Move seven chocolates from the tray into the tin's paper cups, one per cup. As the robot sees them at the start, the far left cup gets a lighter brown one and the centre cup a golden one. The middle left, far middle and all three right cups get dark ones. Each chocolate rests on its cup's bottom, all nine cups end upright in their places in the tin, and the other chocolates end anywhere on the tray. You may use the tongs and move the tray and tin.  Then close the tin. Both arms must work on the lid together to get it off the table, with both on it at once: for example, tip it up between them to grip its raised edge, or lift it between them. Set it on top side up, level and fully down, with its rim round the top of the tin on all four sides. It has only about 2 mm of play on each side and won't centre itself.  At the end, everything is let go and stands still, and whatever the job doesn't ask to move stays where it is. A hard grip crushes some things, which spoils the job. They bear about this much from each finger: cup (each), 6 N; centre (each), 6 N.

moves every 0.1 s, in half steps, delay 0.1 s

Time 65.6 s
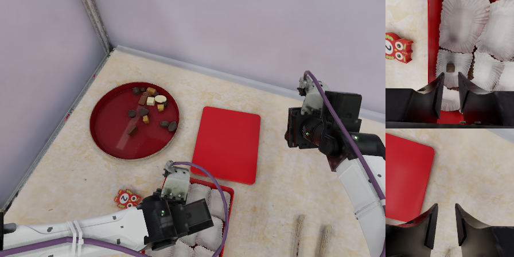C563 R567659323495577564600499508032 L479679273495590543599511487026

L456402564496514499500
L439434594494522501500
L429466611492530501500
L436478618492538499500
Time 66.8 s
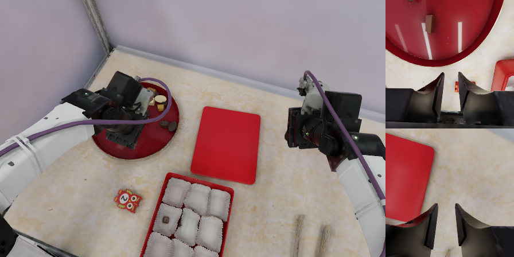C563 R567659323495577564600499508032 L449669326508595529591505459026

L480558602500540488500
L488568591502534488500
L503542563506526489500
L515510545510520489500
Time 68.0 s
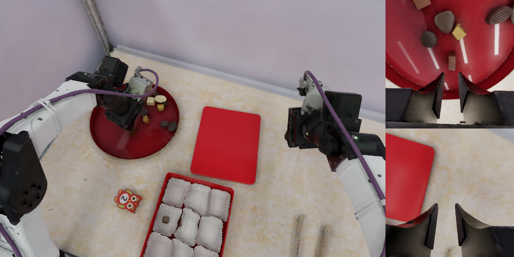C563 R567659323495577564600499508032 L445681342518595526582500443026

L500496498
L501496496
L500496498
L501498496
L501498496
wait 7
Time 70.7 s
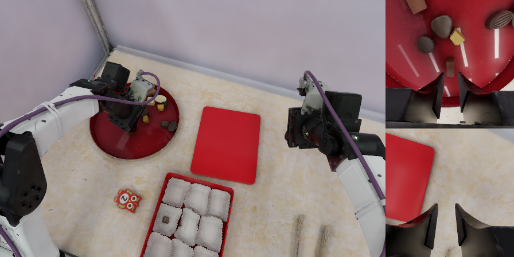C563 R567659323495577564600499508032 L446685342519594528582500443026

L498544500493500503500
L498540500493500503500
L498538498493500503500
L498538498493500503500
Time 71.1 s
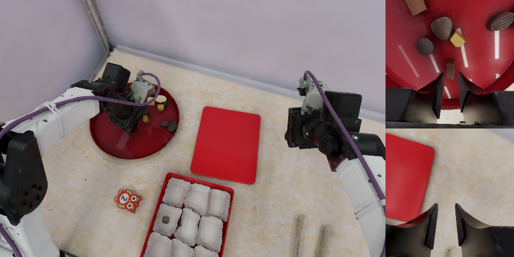C563 R567659323495577564600499508032 L446686343519594529582500443026

L496534497493500503500
L498522498
L498506500
L500498502
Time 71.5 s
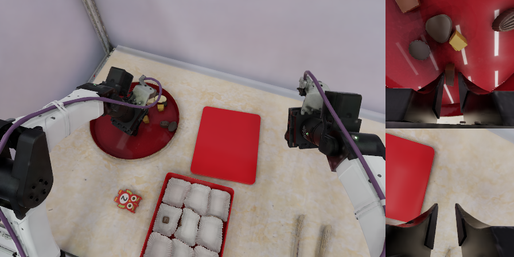C563 R567659323495577564600499508032 L446691342518595525582499443026

L500496502
L498496500
L498496500
L498496500
L498496500
L500496500
L500496500
L500496502
L500496500
L500496500
L500496500
L500496500
L500496500
L500496500
L500496500
L500496500
L500496500500500500474
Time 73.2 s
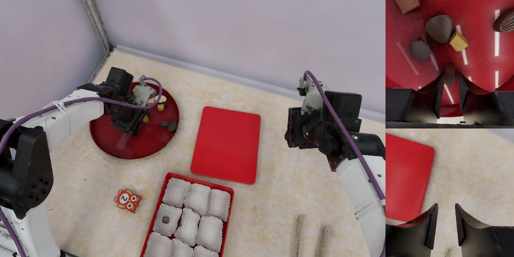C563 R567659323495577564600499508032 L446691342518595525582500443026

L500496500500500500474
L500496500500500500484
L500496500500500500487
L500496500500500500487
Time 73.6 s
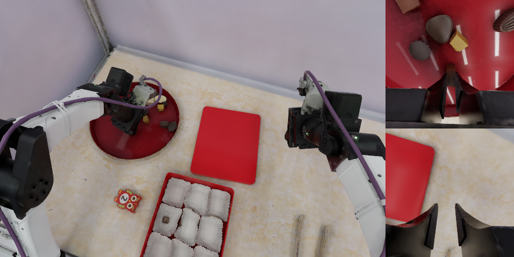C563 R567659323495577564600499508032 L446691342518595525582500443013

L500496500500500500487
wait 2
L500468502
L500438502
L512406490504496501490
L523382481508492499490
L545384446510484501490
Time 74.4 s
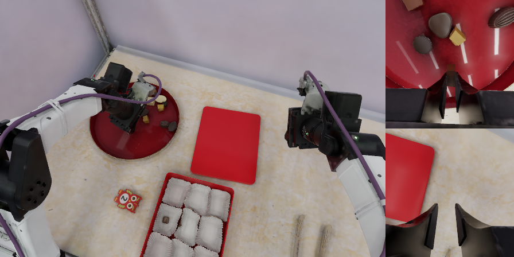C563 R567659323495577564600499508032 L446682341517595526582500443013

L563396420510478503490
L564430411506474503490
L554466409501472504490
L539492419497470506490
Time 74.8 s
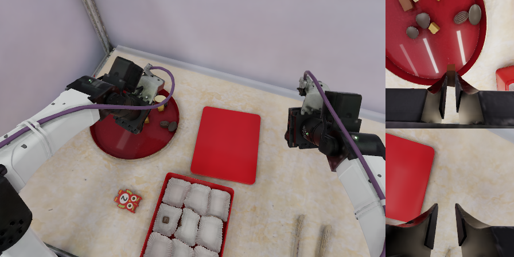C563 R567659323495577564600499508032 L459665328518592534585503447013

L519508444497474508490
L522510447499474506490
L529510444503476507490
L538508433505476505490
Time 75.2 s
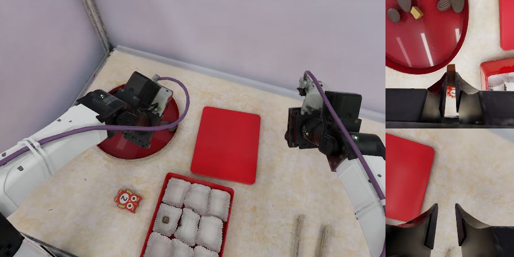C563 R567659323495577564600499508032 L464665319512593534589505455013

L534506447505478505490
L532506448506476503490
L530506450505474505490
L536510439505474507490
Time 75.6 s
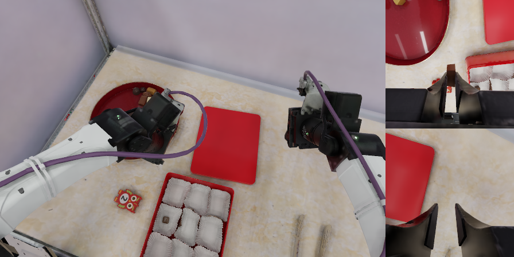C563 R567659323495577564600499508032 L472665309509593537592507461013

L530508450505478505490
L528508448505476505490
L526510449507474507490
L531510440509472507490
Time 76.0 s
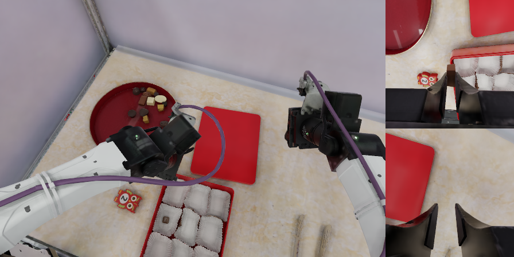C563 R567659323495577564600499508032 L479665299506592539594508466013

L528510450507478507490
L517538470507478507490
L505566491507476507490
L500574502507480509490
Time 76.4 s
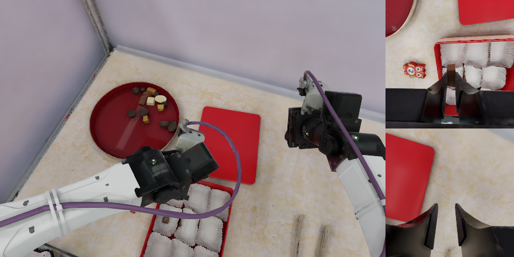C563 R567659323495577564600499508032 L484666290504591541596508472013

L497588508505484509490
L500586512505490507490
L501568518506492503490
L501564520506494503490
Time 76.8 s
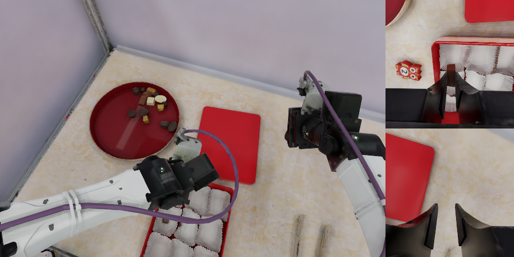C563 R567659323495577564600499508032 L483674289500591541596511476013

L501560520506494503490
L497562520505494505490
L493556517505496507490
L493552517505496507490
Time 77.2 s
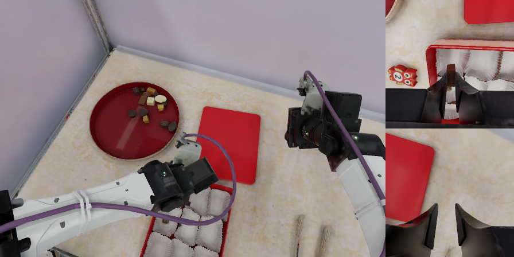C563 R567659323495577564600499508032 L484680289501591541597510476013

L493546517505496505490
L493546517503496507490
L491548517503496507490
L489548517503496509490
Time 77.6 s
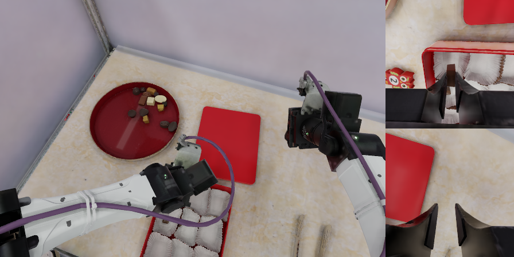C563 R567659323495577564600499508032 L485683289502591542597509476013

L487550516503496509490
L487544516503496509490
L487538516503496509490
L488532514503496509490
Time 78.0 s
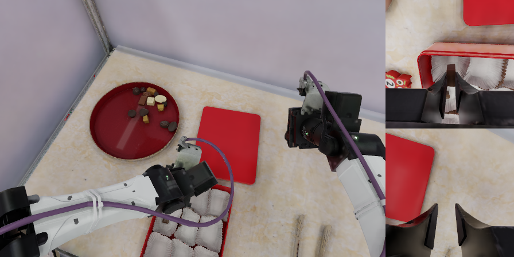C563 R567659323495577564600499508032 L485686290502591542597509477013

L486530514503496509490
L486530514503496509490
L486530514503496509490
L486528510501496508490
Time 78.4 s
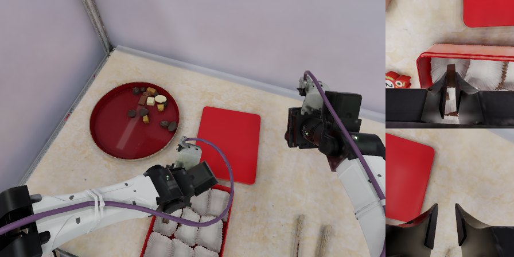C563 R567659323495577564600499508032 L484687290500591542597510477013

L491516509501498506490
L497504506
hold
hold
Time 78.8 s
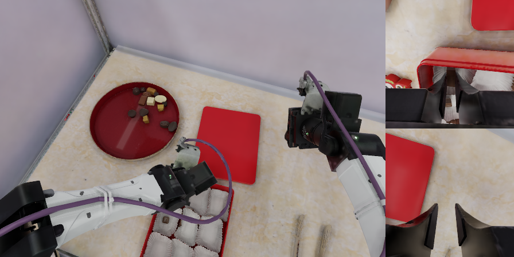C563 R567659323495577564600499508032 L483690291497590543597513479013

hold
hold
L500498498500500498514
L500498498500500498509
L500498498500500498508
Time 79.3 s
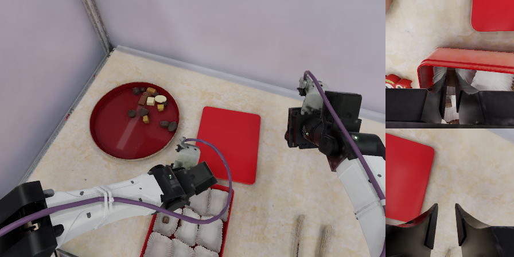C563 R567659323495577564600499508032 L483690292497590543597513479024

hold
hold
hold
hold
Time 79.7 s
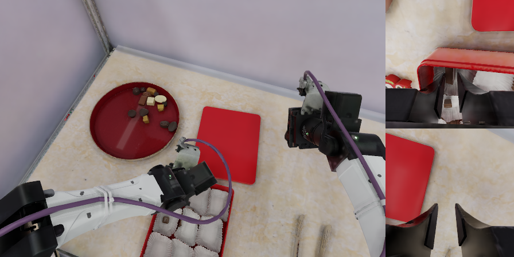C563 R567659323495577564600499508032 L483690291497590543597513479022

L502470500
L504444501
L502414500
L506388503
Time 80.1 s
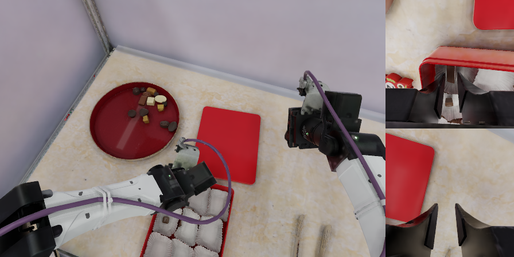C563 R567659323495577564600499508032 L482687291497590543597513479022

L496376516500506498500
L478376525496512501500
L449412557491526505500
L429442582487540506500
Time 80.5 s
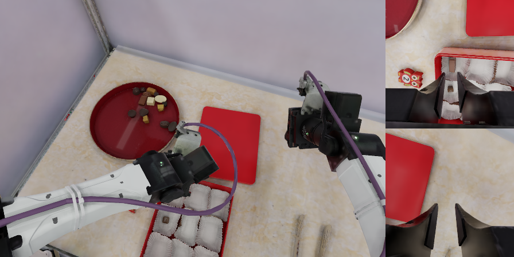C563 R567659323495577564600499508032 L482669297501589545597511477022

L421472597485552504500
L430484603484562502500
L449482608487568494500
L462482616489572490500
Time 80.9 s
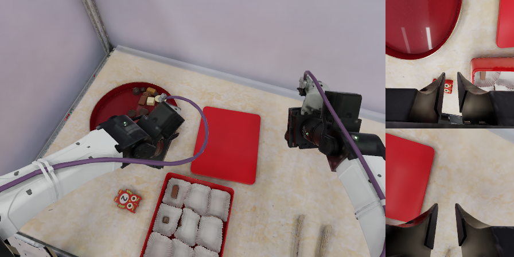C563 R567659323495577564600499508032 L465667314503592538591513462022

L468492621489574490500
L464504618485574492500
L461512611483576491500
L458514605483574491500
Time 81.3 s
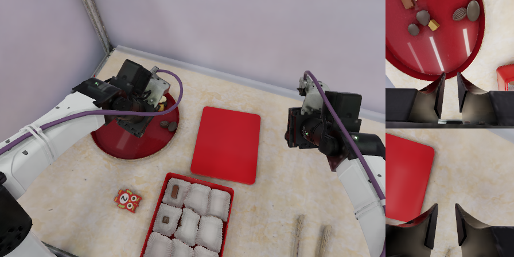C563 R567659323495577564600499508032 L456665333513593535581511442022

L458536593483572491500
L461556585481568491500
L472580565481562491500
L480592552481554489500
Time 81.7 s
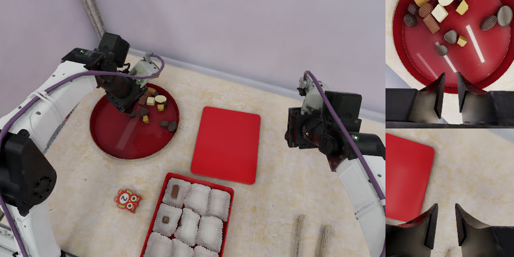C563 R567659323495577564600499508032 L444671354521595525561508421022

L499568520486540488500
L516534504490530486500
L525504494494520487500
L527492494496514487500
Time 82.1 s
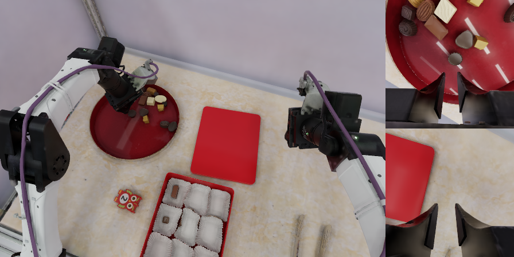C563 R567659323495577564600499508032 L440681357523596517550504414022

L527496494496510487500
L526498492494508487500
L523500493494506489500
L517504494495504491500
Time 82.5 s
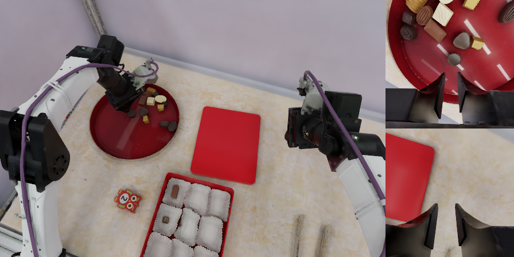C563 R567659323495577564600499508032 L442679357526595517548503412022

L511508494495502495500
L505510493
L503508494
L500504498
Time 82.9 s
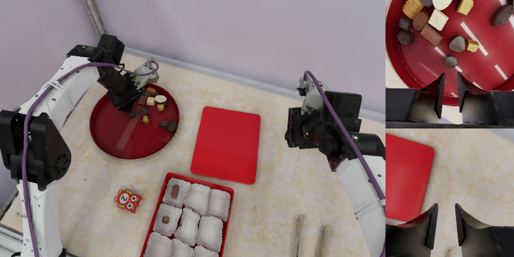C563 R567659323495577564600499508032 L444680357529595514547499412022

hold
hold
hold
L504516503502500500521
L507528505502500500521
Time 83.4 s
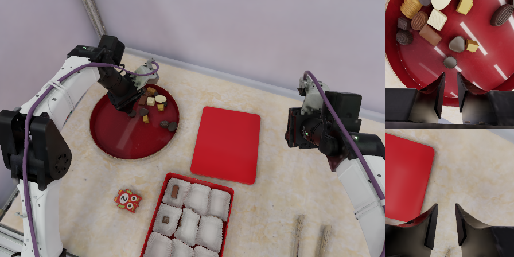C563 R567659323495577564600499508032 L444680357529595514547499412027

L507530505502500500515
L505532509
L502532510
L500534510
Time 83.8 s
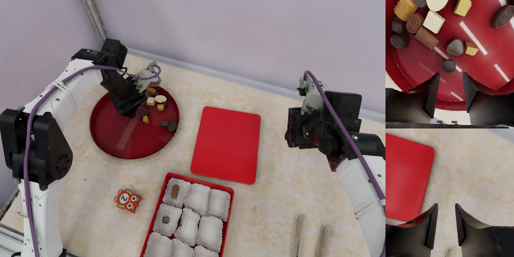C563 R567659323495577564600499508032 L445684356529595513546498411043

L501530508
L501528508
L501526508
L501526508
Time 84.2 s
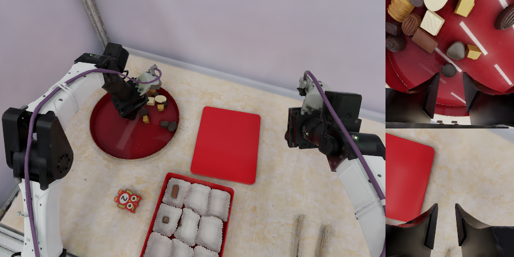C563 R567659323495577564600499508032 L445687356529595513546498411043

L501526508
L501522506
L501516506
L499512506
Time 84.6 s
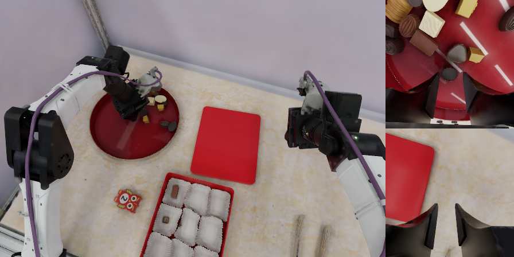C563 R567659323495577564600499508032 L445689357529595513546499411043

L499510506
L499510504
L499510504
L500508502
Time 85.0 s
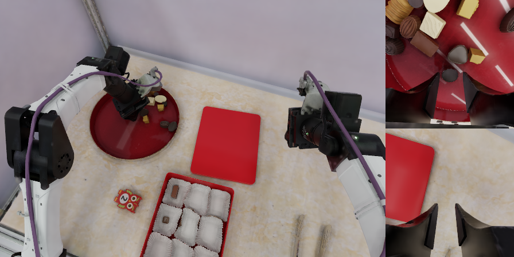C563 R567659323495577564600499508032 L445690357529595514546499411043

L499506504
hold
hold
hold
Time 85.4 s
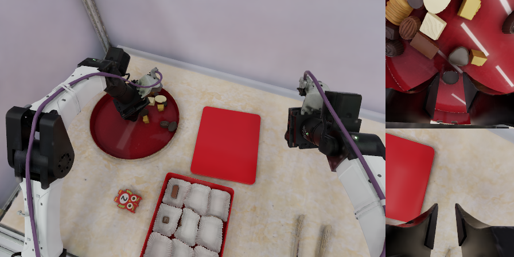C563 R567659323495577564600499508032 L445691357529594515546499411043

hold
hold
L498498500500498502460
L498498500500498502460
L498498500500498502470
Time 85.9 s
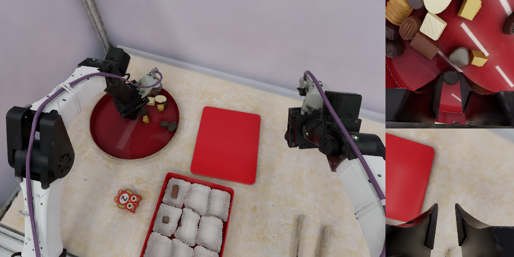C563 R567659323495577564600499508032 L445691357529594515546499411029

L498498500500500502472
L498498500500500502472
L498498500500500500472
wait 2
L498468500
L498440500500502500490
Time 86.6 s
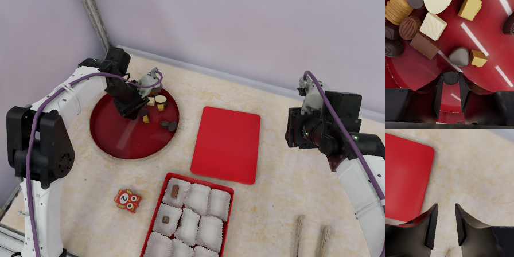C563 R567659323495577564600499508032 L445691357529595514547499411028

L506408485498506498490
L515390470499510496490
L531392426495518495490
L550384394495524491490
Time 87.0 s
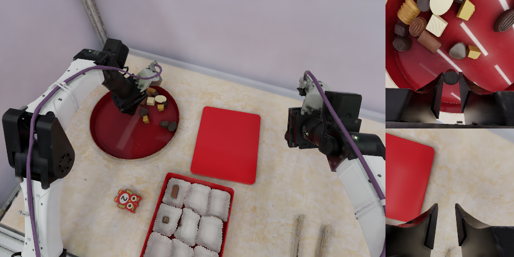C563 R567659323495577564600499508032 L446683355529595511546497411028

L545392414501522490490
L546404420506520487490
L541432427506518487490
L541458415500518488490
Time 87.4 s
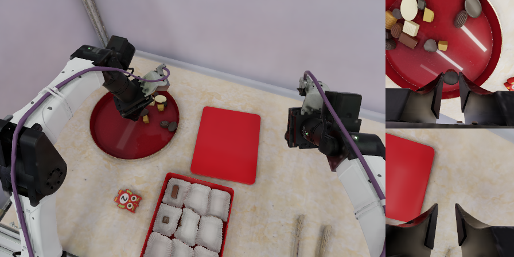C563 R567659323495577564600499508032 L452671342531595507537495407028

L538462439504514488490
L549458443508516485490
L551460441509514483490
L553464427507514483490
